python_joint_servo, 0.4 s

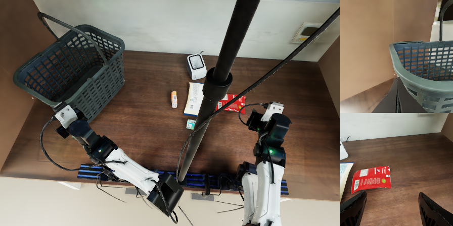R joints -15 26 23 -22 -2 1, 246 -306 198, 88 -20 -42, -22 -97 -1, 65. L joints 61 22 15 11 6 1, 148 472 281, 57 82 6, 82 -57 -1, 0. Camera -191 47 913, 50 3 -87, 7 -100 1
right.servo_j([-0.253, 0.446, 0.396, -0.388, -0.027, 0.022])
right.gripper.move(0.065)
left.servo_j([1.065, 0.380, 0.257, 0.184, 0.098, 0.009])
left.gripper.move(0.000)

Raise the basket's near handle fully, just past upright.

left.servo_j([1.079, 0.555, 0.268, 0.284, 0.101, 0.013])
